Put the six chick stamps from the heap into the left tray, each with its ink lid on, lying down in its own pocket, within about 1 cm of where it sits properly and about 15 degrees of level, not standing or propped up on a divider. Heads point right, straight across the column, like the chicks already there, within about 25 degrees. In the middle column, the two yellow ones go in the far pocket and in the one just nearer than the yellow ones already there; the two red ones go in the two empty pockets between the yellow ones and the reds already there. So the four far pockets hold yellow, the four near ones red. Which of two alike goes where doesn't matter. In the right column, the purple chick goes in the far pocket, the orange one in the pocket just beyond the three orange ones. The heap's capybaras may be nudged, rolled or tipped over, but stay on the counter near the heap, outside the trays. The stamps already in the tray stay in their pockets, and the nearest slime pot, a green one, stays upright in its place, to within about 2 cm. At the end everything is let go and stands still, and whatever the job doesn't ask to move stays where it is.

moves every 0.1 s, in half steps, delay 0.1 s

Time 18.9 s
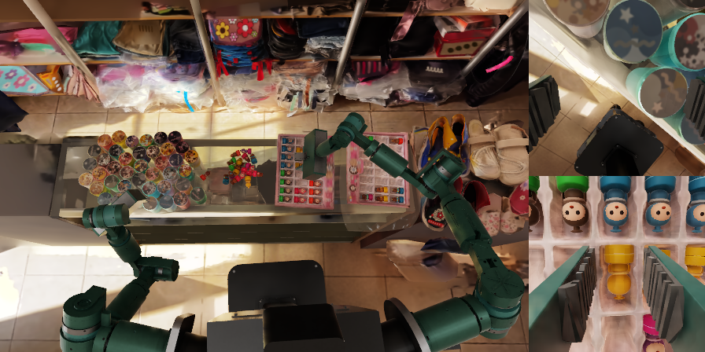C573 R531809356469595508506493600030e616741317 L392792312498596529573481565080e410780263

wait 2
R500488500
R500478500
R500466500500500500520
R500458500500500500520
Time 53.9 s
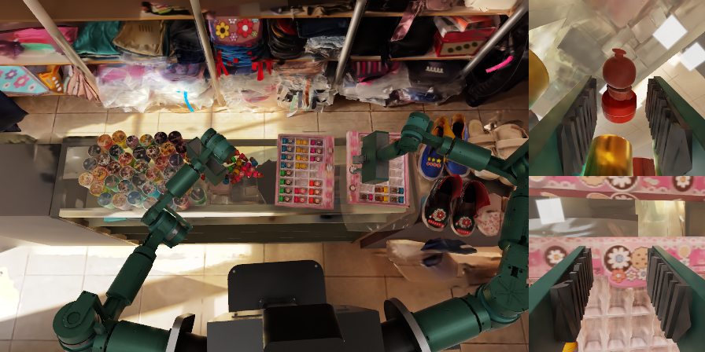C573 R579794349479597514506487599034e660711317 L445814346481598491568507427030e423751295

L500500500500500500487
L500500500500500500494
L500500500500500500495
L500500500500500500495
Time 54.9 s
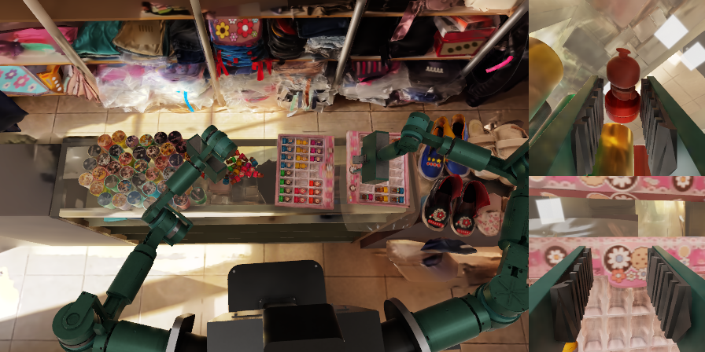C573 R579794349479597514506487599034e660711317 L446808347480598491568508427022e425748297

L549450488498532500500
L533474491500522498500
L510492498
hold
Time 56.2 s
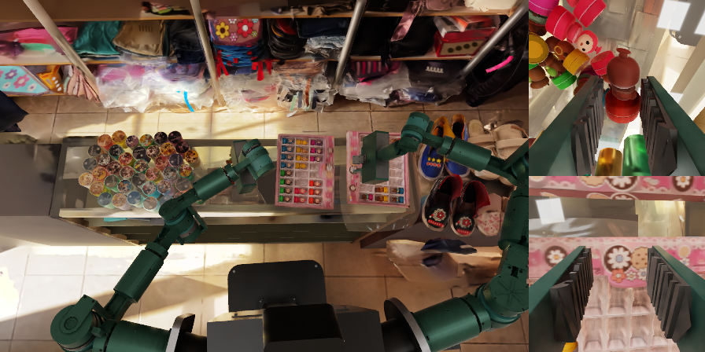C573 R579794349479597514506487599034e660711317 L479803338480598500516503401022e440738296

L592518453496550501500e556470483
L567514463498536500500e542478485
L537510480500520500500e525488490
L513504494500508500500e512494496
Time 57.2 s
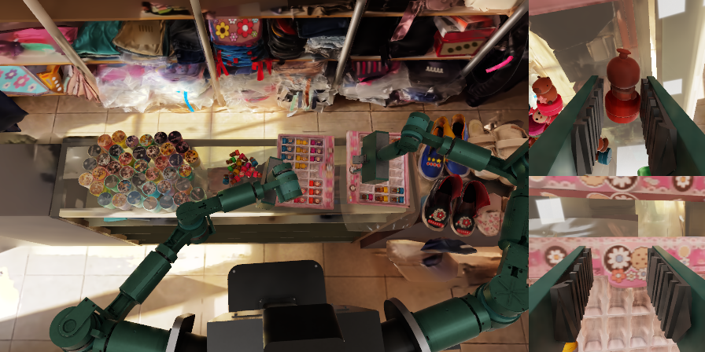C573 R579794349479597514506487599034e660711317 L497807329480598504482501402022e452733293

L500548500e511518482
L500524498e507508491
L500504500
L500500500
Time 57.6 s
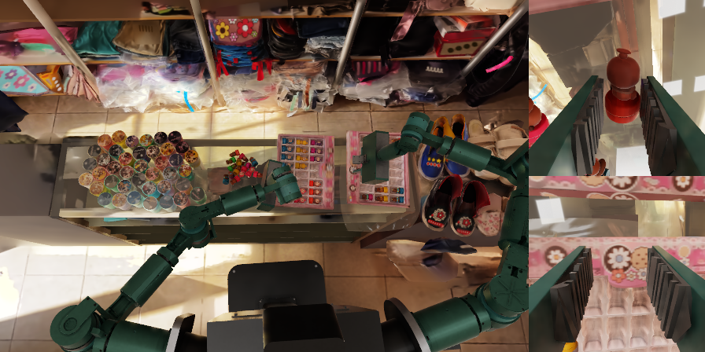C573 R579794349479597514506487599034e660711317 L497813329480598504482500402022e453735291

hold
hold
L500500500500500500514
L500500500500500500507
hold
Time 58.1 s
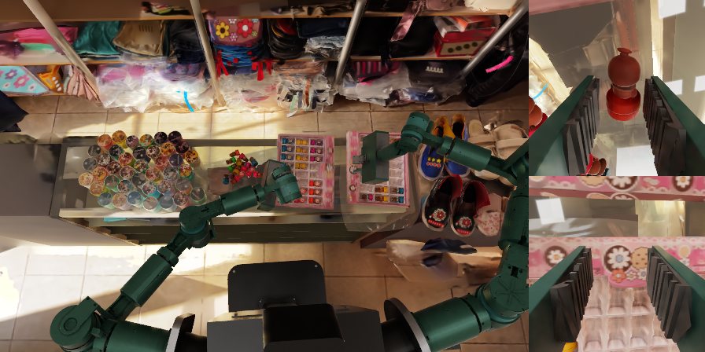C573 R579794349479597514506487599034e660711317 L497813329480598504482501402030e453735291

hold
hold
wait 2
L500490500
L500478500
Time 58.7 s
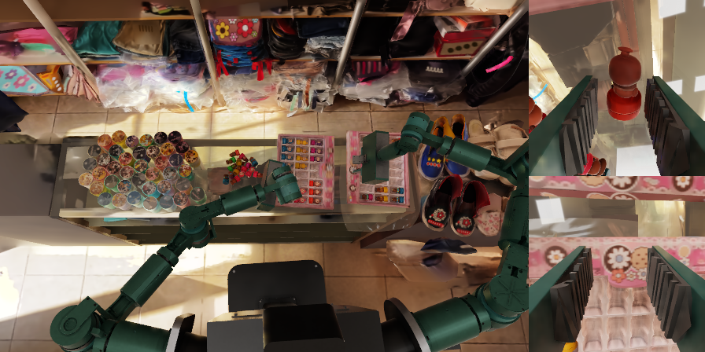C573 R579794349479597514506487599034e660711317 L497813329480598504482501402029e453735291

L498448502500500500520
L495422505500500500520
L485430519503486493512
L474448526508472485500e428480548
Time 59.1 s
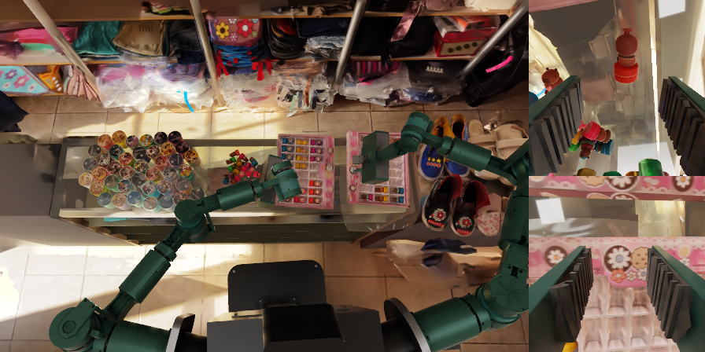C573 R579794349479597514506487599034e660711317 L497802330481598505484502401048e449731295

L466456530507468483500e416486547
L466456532507468483500
L481474519504482489500
L493494505
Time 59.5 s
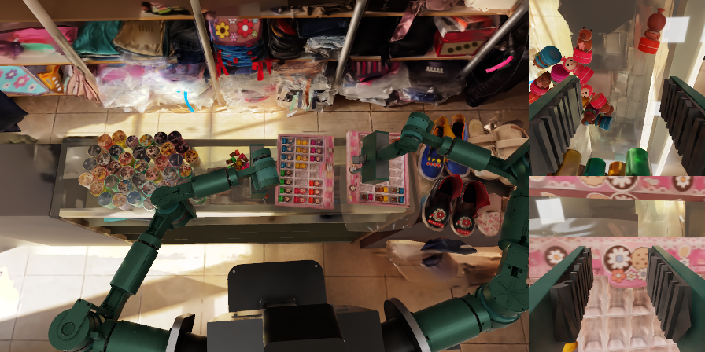C573 R579794349479597514506487599034e660711317 L491792336492599507506507400049e436728303

hold
hold
hold
L504504499500498498500e500506498
L510514496503492491500e493526493
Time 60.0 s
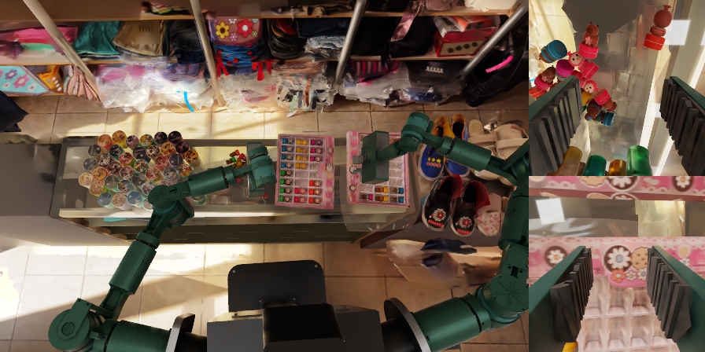C573 R579794349479597514506487599034e660711317 L490792336492599507507507401049e434730303

L516526496506482485500e481554485
L517536495507474477500e476576473
L516538500508464470500e468590462
L505536507509456468500e464598451
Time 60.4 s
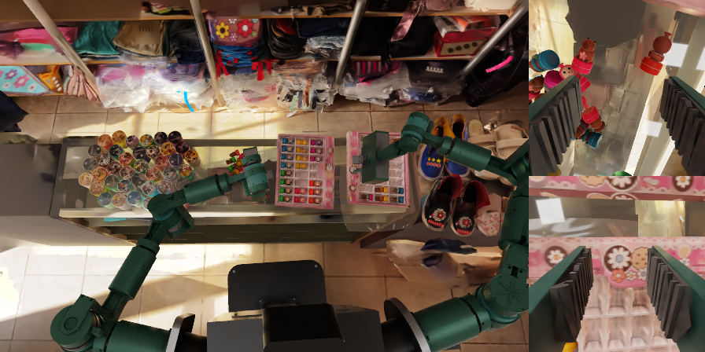C573 R579794349479597514506487599034e660711317 L494797335504599511524510403049e430741299

L490530516509448466500e461598441
L471524523509444466500e460592435
L454520527508444470500e461582433
L443518525507448477500e468566438
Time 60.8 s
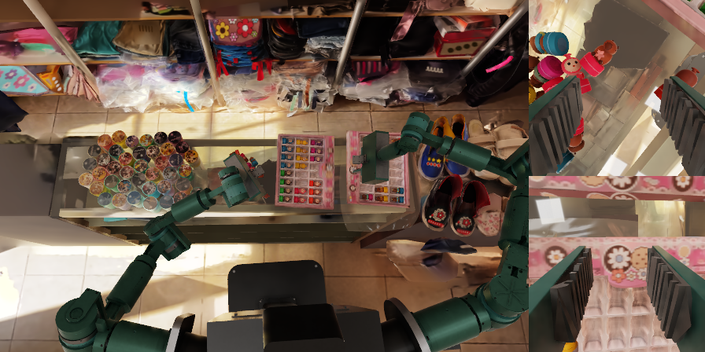C573 R579794349479597514506487599034e660711317 L490803340522595524560506421049e422760287

L446514520505458483500e474548451
L463508512502474490500e485528470
L486504502499490496500e496510488
hold
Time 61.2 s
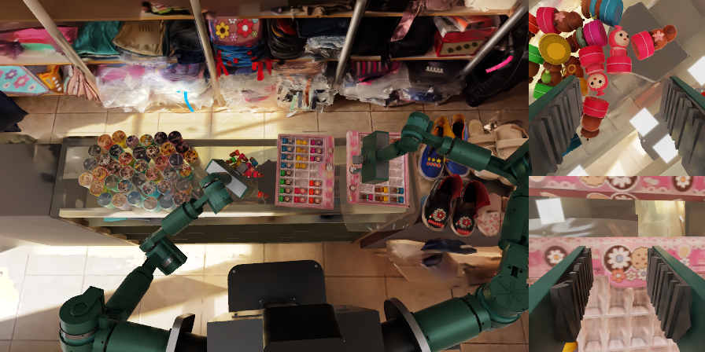C573 R579794349479597514506487599034e660711317 L482805343525591532579500439049e418769278

hold
hold
hold
L506504497500498500479
L512508496500496502479
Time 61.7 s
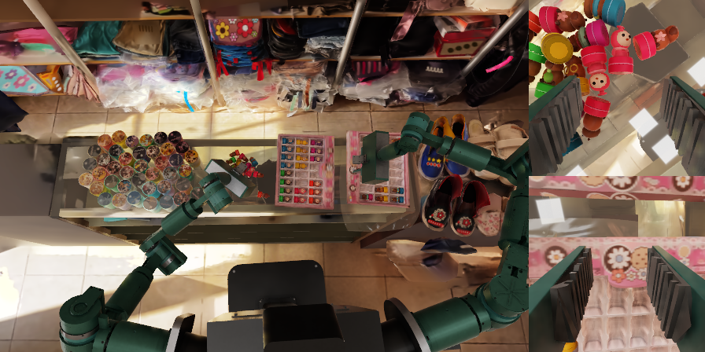C573 R579794349479597514506487599034e660711317 L481805343525591533580500439045e418769278

L515510494500496502487
L513508494
L511512494
L509516495
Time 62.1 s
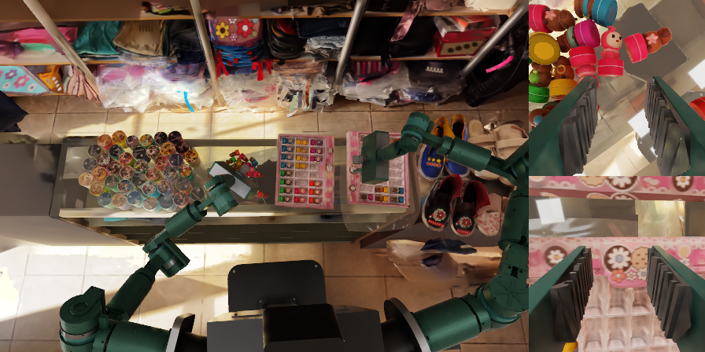C573 R579794349479597514506487599034e660711317 L484806342524591533581501441029e420770277

L508512497
L504512499
L502516500e486500502
L500520498e484502500
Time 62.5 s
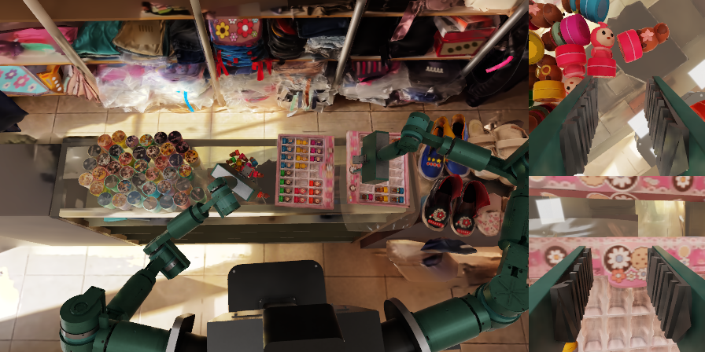C573 R579794349479597514506487599034e660711317 L486809342524591534581501441029e420771276

L498520500
L500518500
L500514500
L493506505
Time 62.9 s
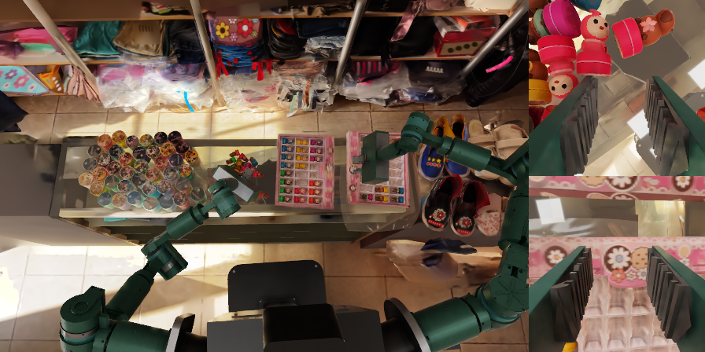C573 R579794349479597514506487599034e660711317 L486813342524591533581500441029e418771276

L487500510
L485500510
L487500508
L489500508
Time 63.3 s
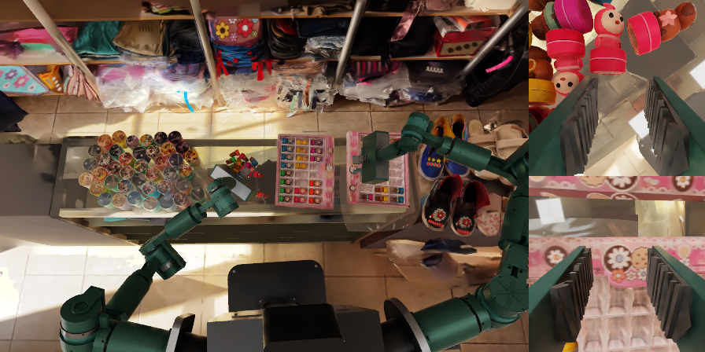C573 R579794349479597514506487599034e660711317 L483814343523591533581501441029e417771276

L491500507
L497500509
L503500508
L507500507
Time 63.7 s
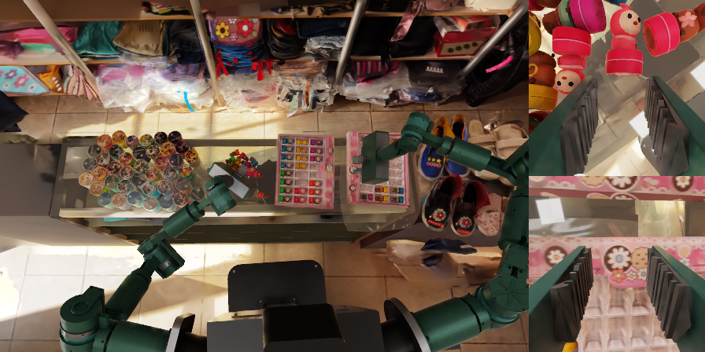C573 R579794349479597514506487599034e660711317 L482814345523591533581501441029e416771277

L505500507
L505500505
L505500505
L505500505
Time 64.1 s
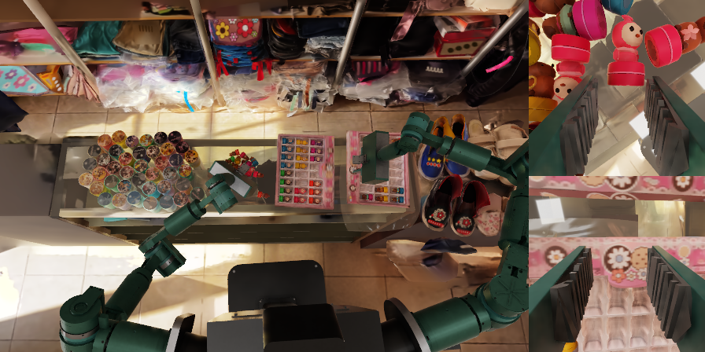C573 R579794349479597514506487599034e660711317 L483814346523591533581501441029e417770277

L503498506
L503498504
L503500504
L505500503
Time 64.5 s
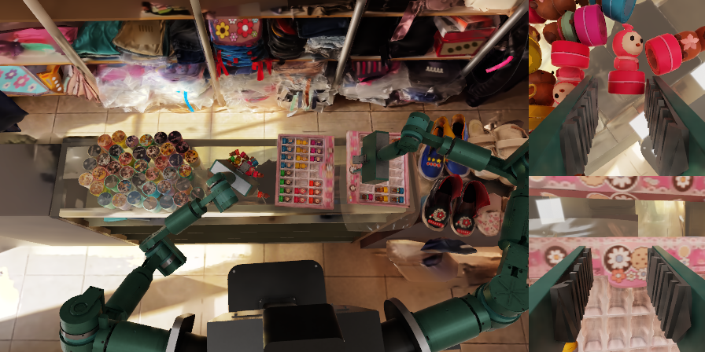C573 R579794349479597514506487599034e660711317 L483814347523591534581501441029e418769278

L503500504
L503500504
L505500503
L505500503
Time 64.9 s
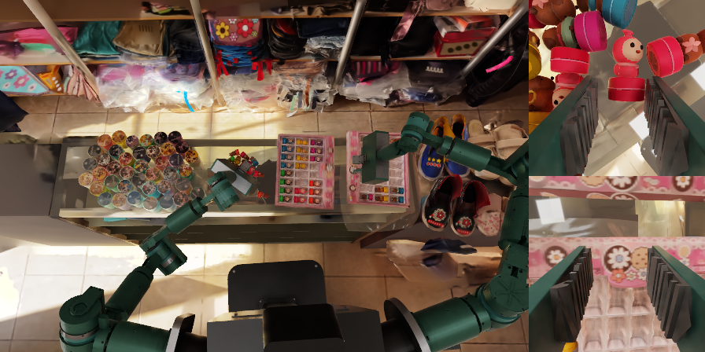C573 R579794349479597514506487599034e660711317 L484814348523591534581501442029e418769279

L503500504
L503500504e493494509
L503500504e493494509
hold
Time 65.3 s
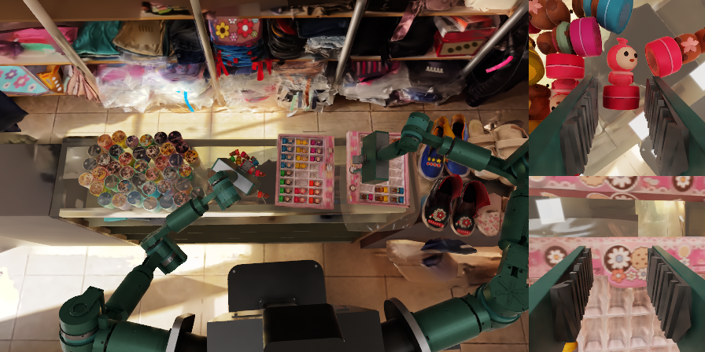C573 R579794349479597514506487599034e660711317 L485814348524591533581501441029e418768280

hold
hold
hold
L500500500500498500489
L500500500500498500489
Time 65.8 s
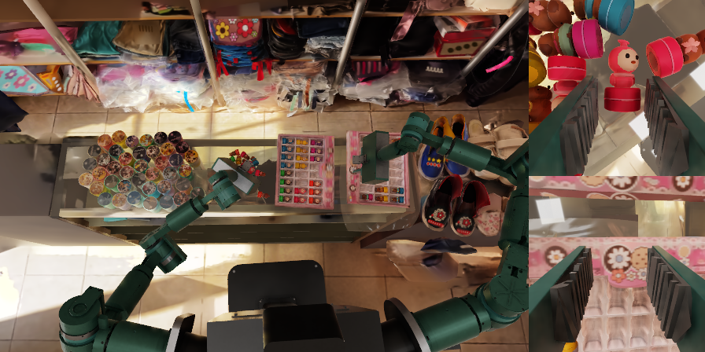C573 R579794349479597514506487599034e660711317 L485814349524591533581500441026e418768280

L500500500500500500494
L500500500500500500495
L500500500500500500495
L500500500500500500505
L500488500
L500478500
L504452501
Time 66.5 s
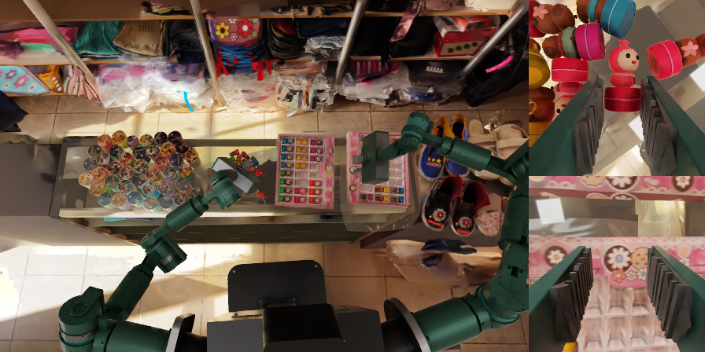C573 R579794349479597514506487599034e660711317 L485813349523591534581501442022e418767281

L506432501
L529436502504516499500
L549450501506532501500
L532474499504520501500
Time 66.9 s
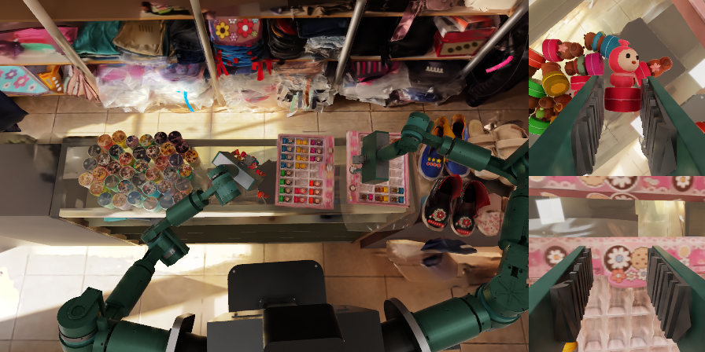C573 R579794349479597514506487599034e660711317 L489801349526591533576502435022e420763285

L510492500
hold
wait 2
L504500499500504500500e502498502
L518504499500512502500e509494503
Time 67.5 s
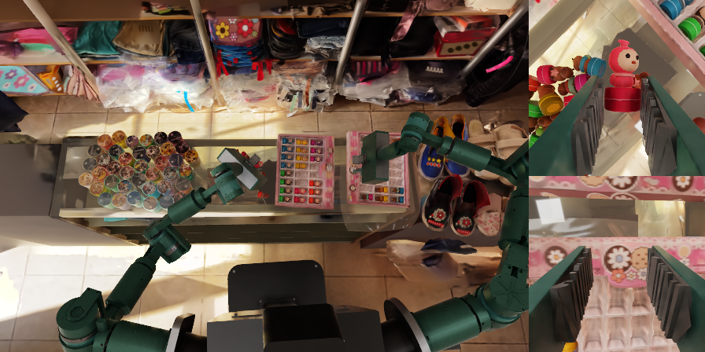C573 R579794349479597514506487599034e660711317 L492798349528590533572503431022e422761287

L536510498501522504500e519488505
L552512496503530504500e528484508
L562514496503536504500e531480507
L572514495505542503500e538476508
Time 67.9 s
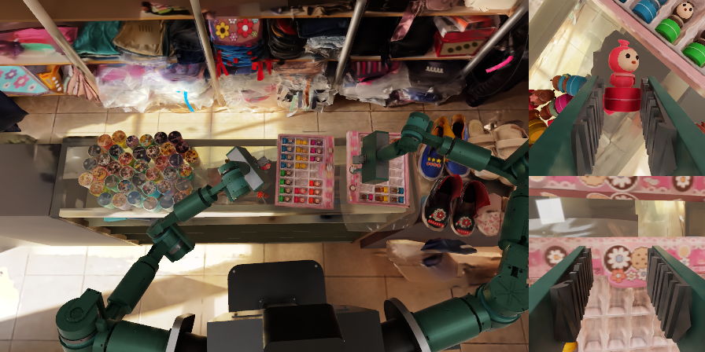C573 R579794349479597514506487599034e660711317 L500801348530591528558506419022e426758288

L576512494507544503500e542474508
L574514495507546503500e542472508
L570512495508544501500e541470506
L566508498510540500500e539472504
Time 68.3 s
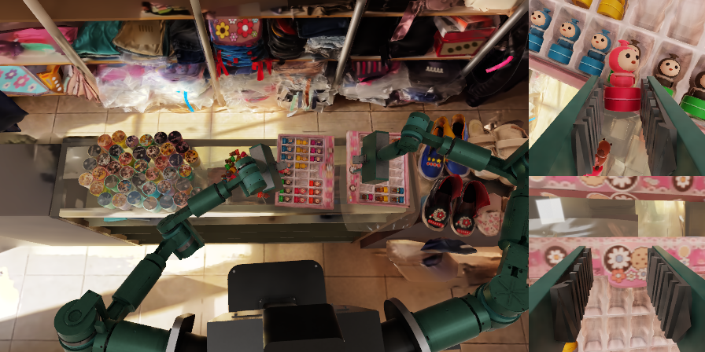C573 R579794349479597514506487599034e660711317 L515804347536591521528511405022e435753289

L559506499510538500500e539470504
L551504500510532500500e535474503
L539502502508526501500e530478499
L529500502506518499500e522482501
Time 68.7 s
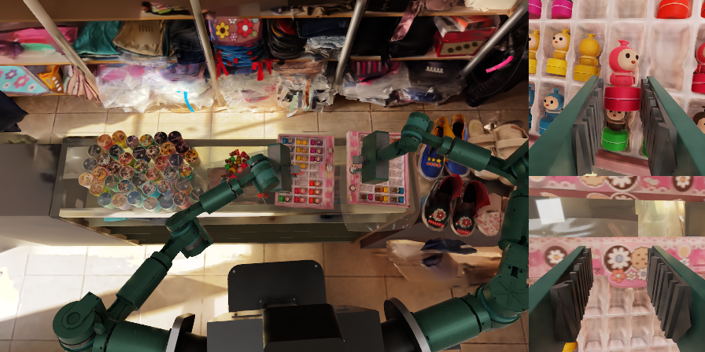C573 R579794349479597514506487599034e660711317 L526806347540590518502519402022e442748290

L516500502504510499500e512490500
L506500501e506496499
hold
hold
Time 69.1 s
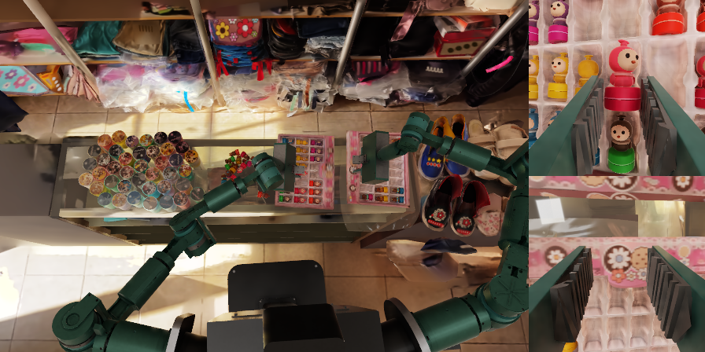C573 R579794349479597514506487599034e660711317 L529806347542589517495521402022e445746290

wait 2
L500504502e502500500
L503510504e506498497
L505510503e506498497
L502504502e504500499
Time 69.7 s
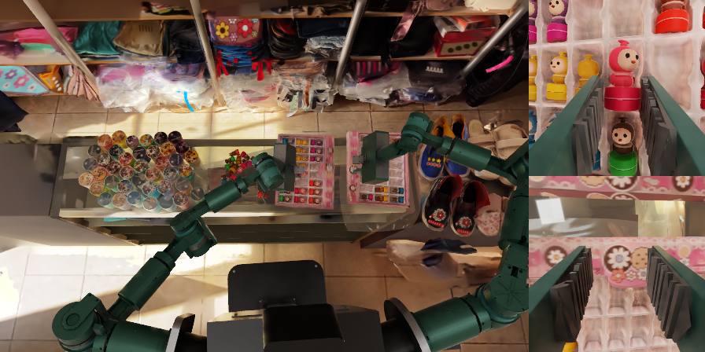C573 R579794349479597514506487599034e660711317 L530807348542589517495521402022e445745290

hold
hold
hold
hold
L500500500500500500514
